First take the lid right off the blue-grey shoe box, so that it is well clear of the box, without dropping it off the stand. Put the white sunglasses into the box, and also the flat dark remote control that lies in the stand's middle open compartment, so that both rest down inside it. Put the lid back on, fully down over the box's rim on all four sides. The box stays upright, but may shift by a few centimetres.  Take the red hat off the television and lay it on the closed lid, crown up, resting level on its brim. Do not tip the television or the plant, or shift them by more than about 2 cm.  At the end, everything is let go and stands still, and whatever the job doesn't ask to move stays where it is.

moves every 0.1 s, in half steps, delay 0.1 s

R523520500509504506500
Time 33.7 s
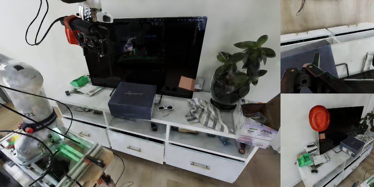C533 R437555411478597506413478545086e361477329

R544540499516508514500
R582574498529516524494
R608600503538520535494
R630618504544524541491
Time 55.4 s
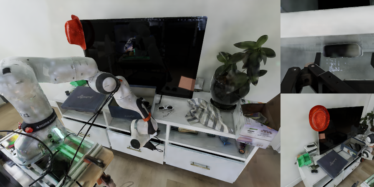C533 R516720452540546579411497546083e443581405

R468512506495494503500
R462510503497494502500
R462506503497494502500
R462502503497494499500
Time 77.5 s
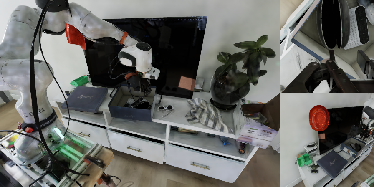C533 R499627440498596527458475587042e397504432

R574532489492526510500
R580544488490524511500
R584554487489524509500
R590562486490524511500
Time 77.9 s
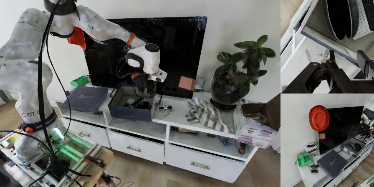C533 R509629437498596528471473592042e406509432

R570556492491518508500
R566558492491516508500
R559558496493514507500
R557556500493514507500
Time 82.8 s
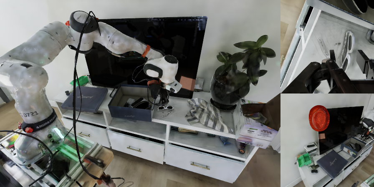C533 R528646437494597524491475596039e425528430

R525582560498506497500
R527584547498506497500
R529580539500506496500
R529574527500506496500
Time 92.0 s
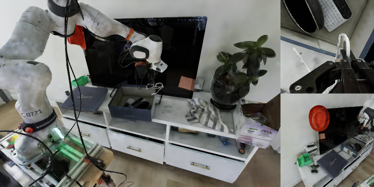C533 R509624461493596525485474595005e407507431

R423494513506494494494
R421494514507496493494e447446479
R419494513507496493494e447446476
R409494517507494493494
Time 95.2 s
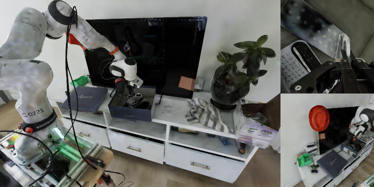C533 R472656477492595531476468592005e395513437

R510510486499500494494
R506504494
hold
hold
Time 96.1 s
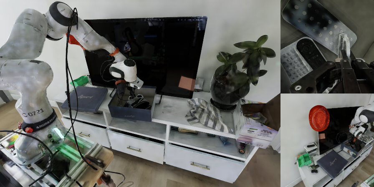C533 R474658475495595531475469592005e395514438

hold
hold
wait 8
R497498499498502501520
R496498498500502500520
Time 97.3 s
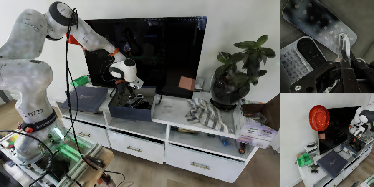C533 R474658475495595530475469592005e395514438

R497496499500502500520
R499498498501500502511
hold
hold
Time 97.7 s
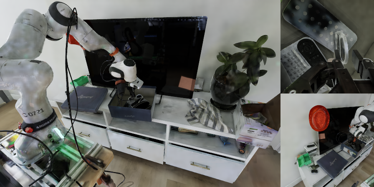C533 R474658475495595530475469592026e395514438

R500476493
R501456487
R494428480
R485404476
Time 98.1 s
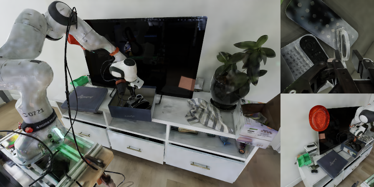C533 R475656474496595530475470592026e394513437

R465372470500500504506
R446350466501500506506
R414356464514498510509
R390370463526496515500e491340354
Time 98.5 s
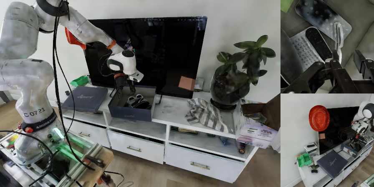C533 R475640470498595530475471592032e390502431

R358412461546492521508e519358346
R341440458560488524500
R330460462574486524507
R327470469580486526500
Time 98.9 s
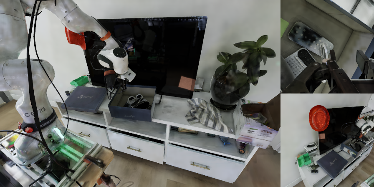C533 R456630465488587548477451584040e390486417

R333472475583486524507
R340474478582488522500
R351486477580490518508
R361500478575490519500
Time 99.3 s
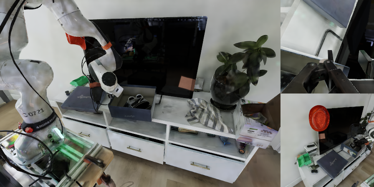C533 R430627461472557577483418555047e397483411

R386540477569492516506
R408578477563492517500
R437626478556492517500e650774619
R458662482554490518500e655814585
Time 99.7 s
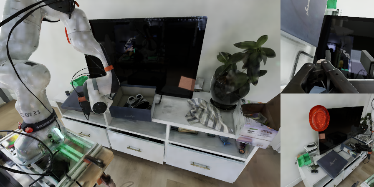C533 R411628458465523591490403520054e409499422

R477686486552490519500
R485696488552488519500
R485680488542488518500
R485658491535488514500
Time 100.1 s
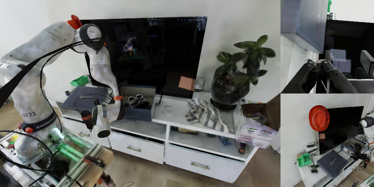C533 R409651455464501593496400499054e427538431

R488618496525490510500e539664450
R492584503519490507500e531610452
R497542507515492505500
R503518508511494503500
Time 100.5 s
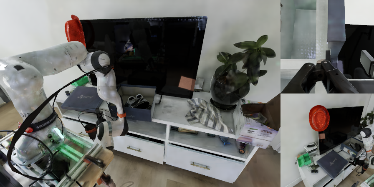C533 R407670454461491592500400490054e432564426

R500504507507494500500
R495498508506496501500
R492498505504496502500
R490498504
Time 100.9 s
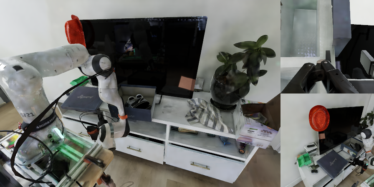C533 R408671454461489591500401488054e433566425

R495500503
hold
hold
hold
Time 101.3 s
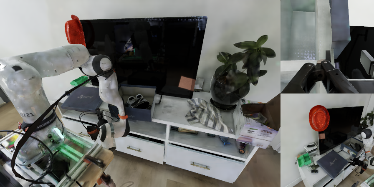C533 R407671455459487590502401487054e434567424

hold
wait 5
R494498513
R488496526
R487496525
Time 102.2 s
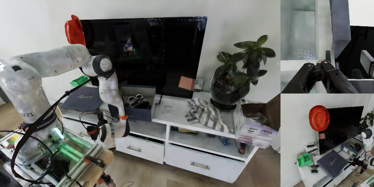C533 R407671455459487590502401486054e434567423

R489494531
R491494531e500478507
R494494532e501474506
R497492533
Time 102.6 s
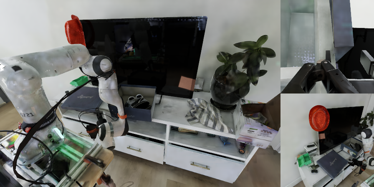C533 R404671458459486590502401485054e433567424

R501490528498504497500
R504488526
R504490526498504497500
R504490526496506498500
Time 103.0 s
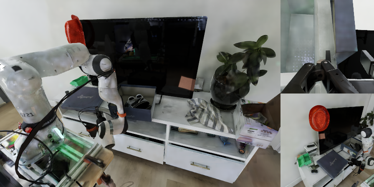C533 R402671461458486589502401485054e433565424

R506492520496506498500
R505492516496506498500
R506492510496504498500
R508494509496504498500e504480500
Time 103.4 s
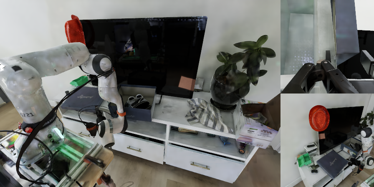C533 R402671463458486589501401485054e433565425

R508494509496504498500e504480500
R508492509497506499500
R509490506
R507492503
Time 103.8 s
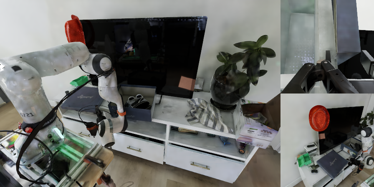C533 R402671464458486590500401485054e433564425

R503496501
hold
hold
hold
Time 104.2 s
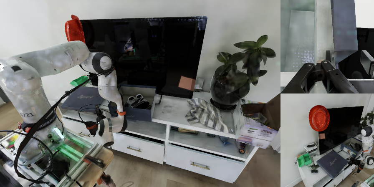C533 R403670464460487591500401486054e434562425

hold
hold
hold
R500502500500498500460
R499502503500498500460
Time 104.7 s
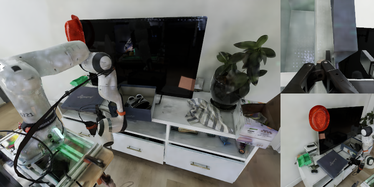C533 R403670464460487591500401486053e434562425

R499500503500498500460
R499500503500498500460
R499500503500498500467
R499500503500498500467
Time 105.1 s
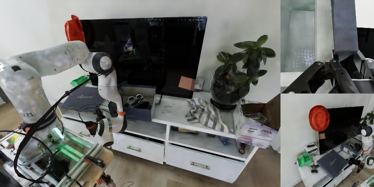C533 R403670464460487591500401486032e434562425

R501480502500498500467
R500460500
R499430498
R497404495
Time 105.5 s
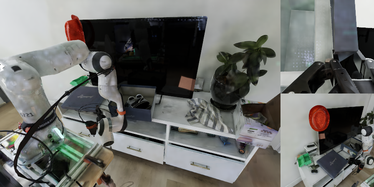C533 R403669465460488591500401486032e434561425

R495362492
R492328486e499332498
R488300484e490302487
R488284484
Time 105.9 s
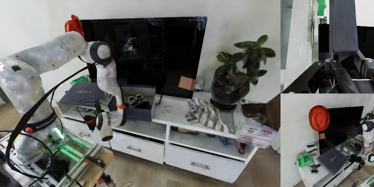C533 R404654465460488591500401487032e434546425

R499288479
R507298474
R540332463494498501490
R568364455492500503490
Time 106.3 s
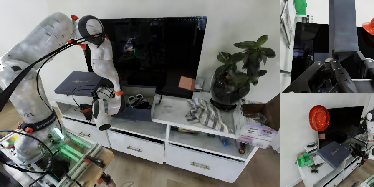C533 R406628463460487591499401486032e432521421

R607404445491500501490
R635432437491500501490
R652454431492500503490
R663466429492500503490e540480432
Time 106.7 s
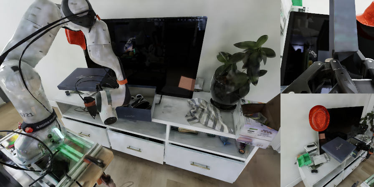C533 R422615455461493592496400491032e431505412

R667474428492498503490e547496435
R669476430492498503490
R669476430492496503490
R665478432493494504490
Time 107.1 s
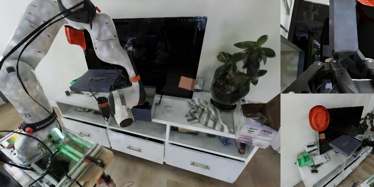C533 R448613444465499594494400496032e436503403

R664486435493492504490
R663494436493492504490
R661508444494492506490
R659518452493492507490e565584461
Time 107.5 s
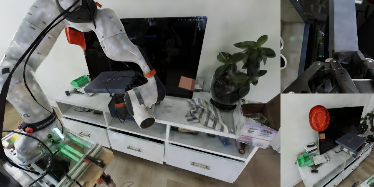C533 R475610435468506595490400503032e442505396

R643528465495490508490e565590464
R632534477495490508490
R603534487497490507490
R581530494498492508490
